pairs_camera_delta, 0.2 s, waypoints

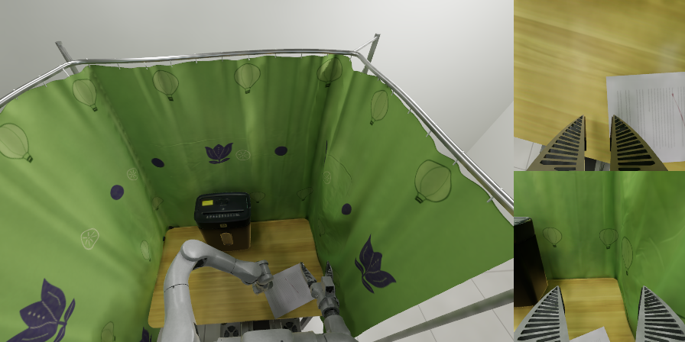R 278 450 1073, -3 -41 91, 100 -3 2, 119. L 26 660 1222, 0 66 75, 94 -25 22, 39. Camera 1428, -1 -69 -72

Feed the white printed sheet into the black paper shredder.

L: position x=+7 y=+15 z=+8 rotation rx=-1.0 ry=-0.7 rz=-0.8 grip=+1
